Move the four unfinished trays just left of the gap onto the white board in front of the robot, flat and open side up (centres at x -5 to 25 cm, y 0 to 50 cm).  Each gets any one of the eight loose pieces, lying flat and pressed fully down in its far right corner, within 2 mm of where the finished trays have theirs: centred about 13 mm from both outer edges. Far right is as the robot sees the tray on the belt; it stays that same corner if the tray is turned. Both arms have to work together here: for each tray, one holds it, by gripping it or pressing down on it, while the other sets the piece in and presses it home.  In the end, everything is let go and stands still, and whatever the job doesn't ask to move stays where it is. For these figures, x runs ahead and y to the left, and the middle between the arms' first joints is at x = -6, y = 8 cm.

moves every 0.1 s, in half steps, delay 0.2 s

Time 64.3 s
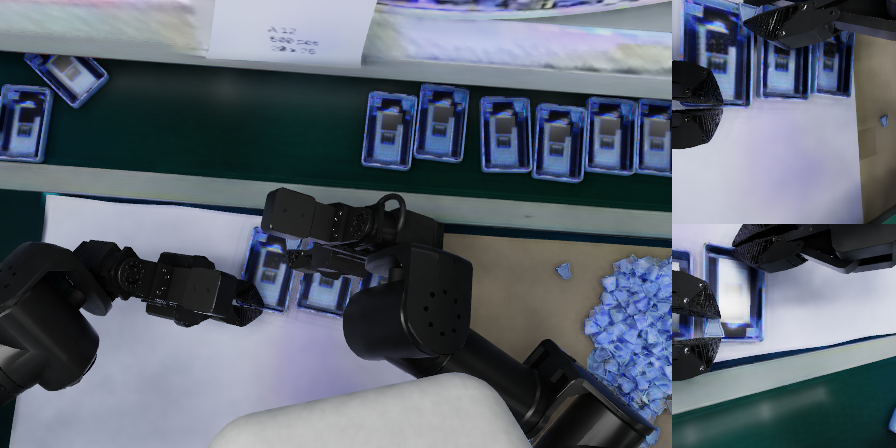C579 R485729288451586510520500598017e566688225 L475734266557581488479500402002e381657214

hold
hold
hold
hold
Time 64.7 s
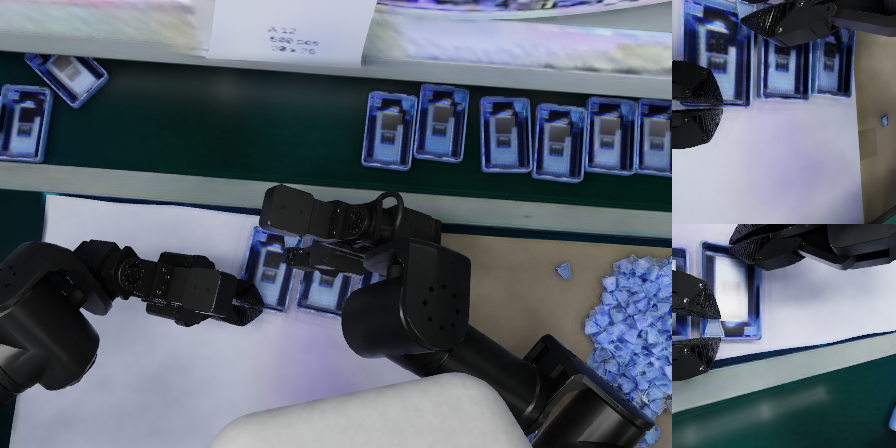C579 R485729289451586510521500598017e566688226 L475734266557581488479500402002e382657214

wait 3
R500504500
R500508500
R500510500
R502512500
R502512500
R502508500
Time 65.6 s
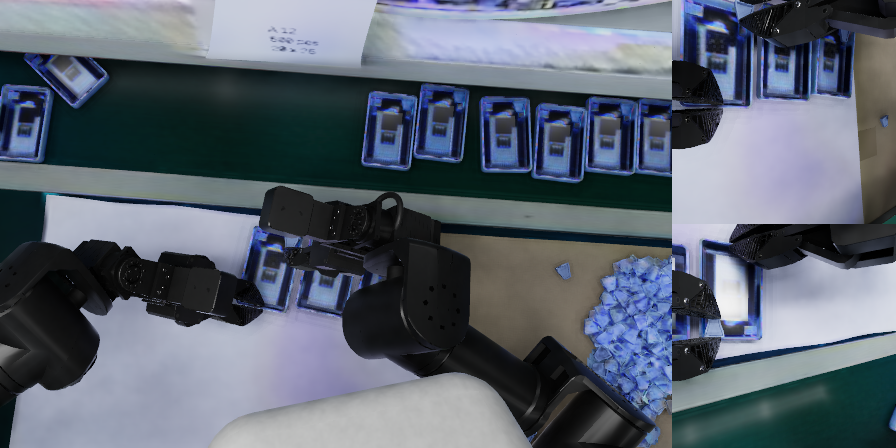C579 R485730289451586511520500598017e566688226 L475734266557581488479500402002e382657214

R500504500
hold
hold
hold
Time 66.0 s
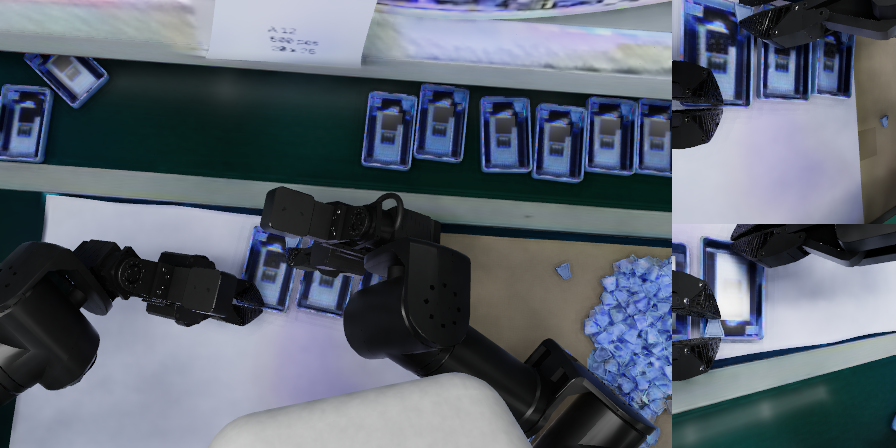C579 R485731289451586511521500598017e566688225 L475734267557581488479500402002e382657214

hold
R500500500500500500514
R500500500500500500507
hold
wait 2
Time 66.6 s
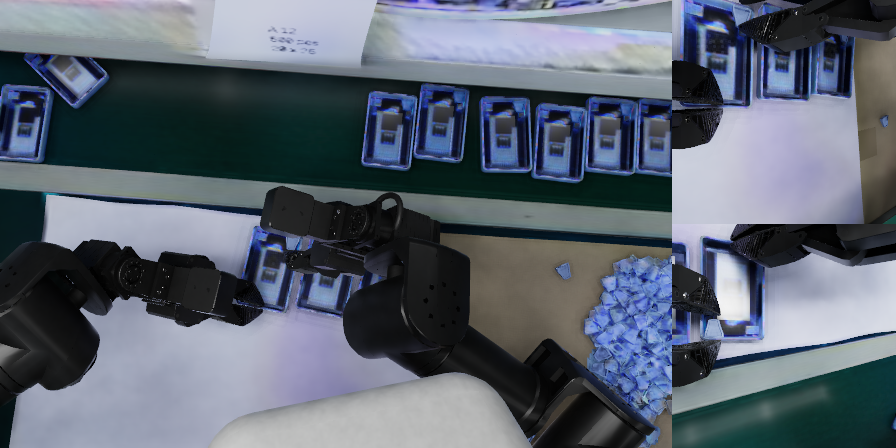C579 R485731289451586510521500598025e566688225 L475734267557581488479500402002e382657214

hold
R500496498
R502492498
R500492498
R500494500
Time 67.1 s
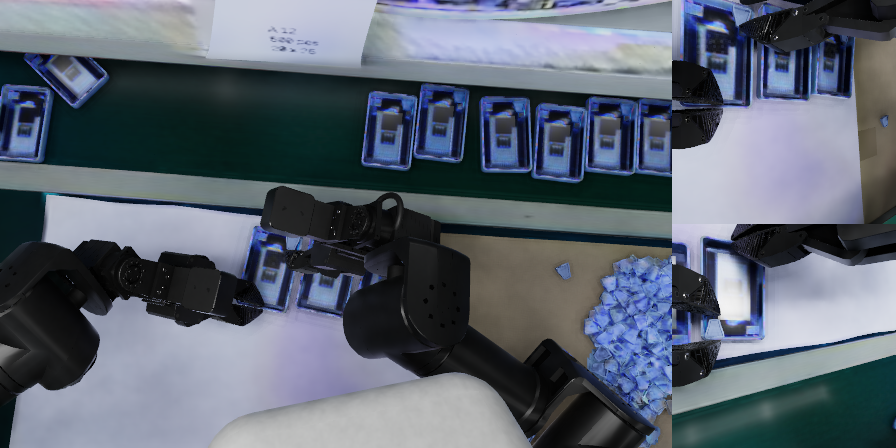C579 R485731289451587510521500598025e566688225 L475734267557581488479500402002e382657214

hold
hold
R502498500502500500475
R502498500502500500475
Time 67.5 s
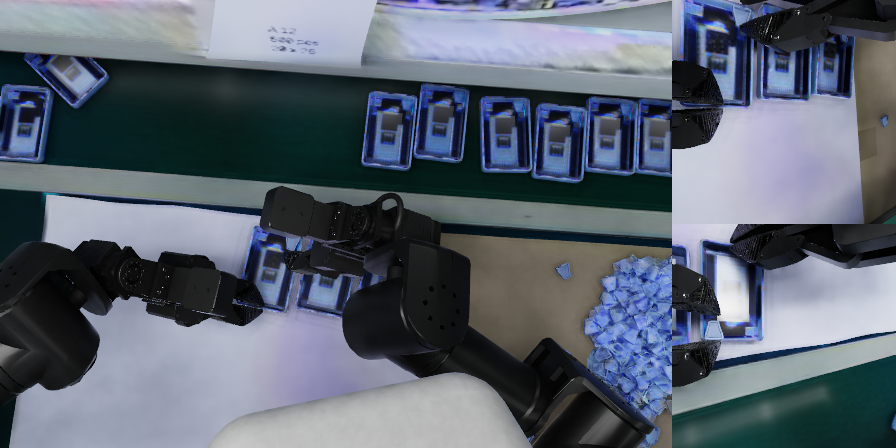C579 R485731289451586510521500598025e566688225 L475734267557581488479500402002e382657214

R500500500500500500484
hold
hold
hold
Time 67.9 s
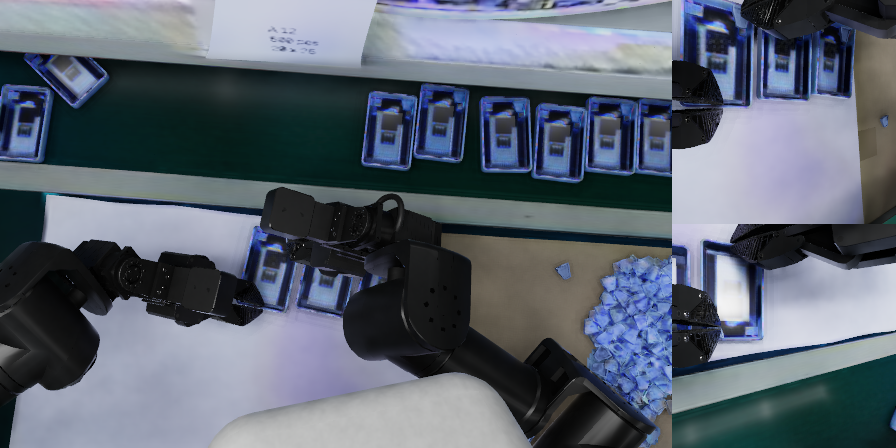C579 R485730289451586511521500598000e566688225 L475734267557581488479500402002e382657214

R500506500
R500510500
R500508500
R500508500
R500508500
R500510500
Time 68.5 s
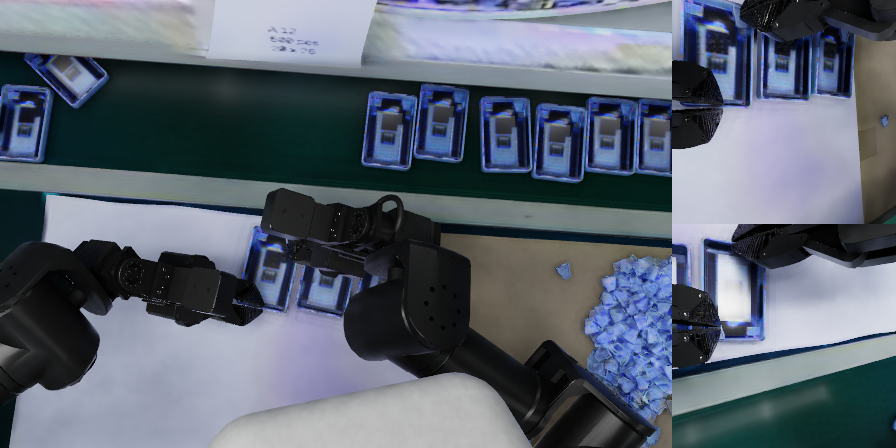C579 R485732289451587511521500598000e566688225 L475734267557581488479500402002e382657214

R500508500
R500508500e507498507
R498506500e507496509
R502504504
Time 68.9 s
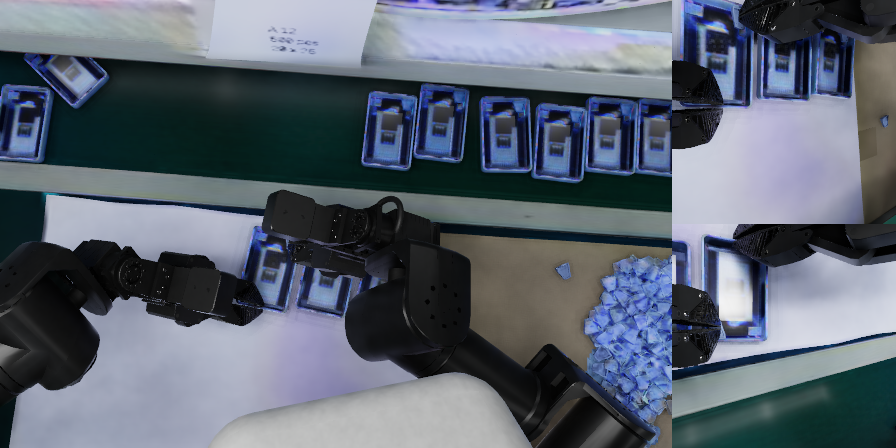C579 R485734288451586511521500598000e566688224 L475734267557581488479500402002e382657214

R502504504
R502506502
R504508501
R504510501
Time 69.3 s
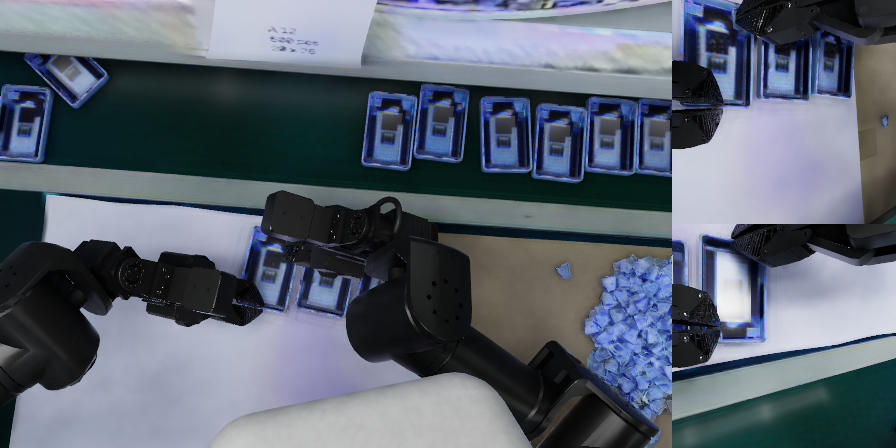C579 R484734288450586510520500598000e567688225 L475734267557581488479500402002e382657214

R500500500
hold
hold
hold
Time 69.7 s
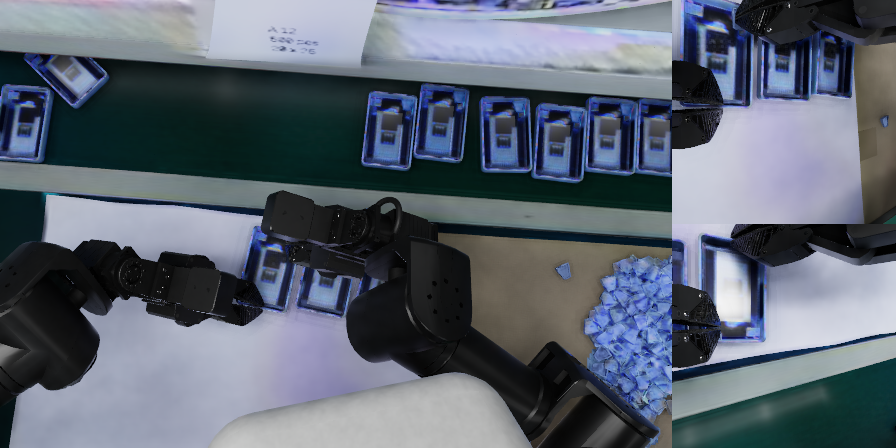C579 R484734289450586511521500598000e567688225 L475734267557581488479500402002e382657214

hold
L500500500500502500514
L500500500500502500510
L500500500500500500509
hold
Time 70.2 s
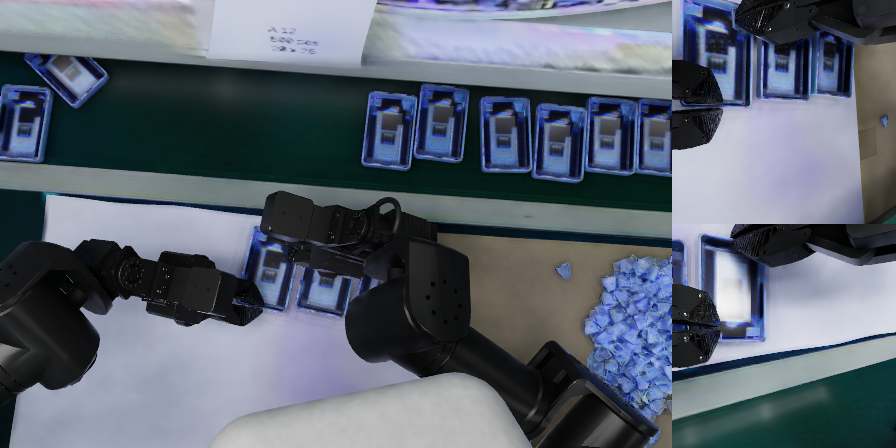C579 R484734289451586511521500598000e567688225 L475734267557581488479500402006e382657214

hold
hold
hold
R500480500 L500478500
R500456500 L500456500
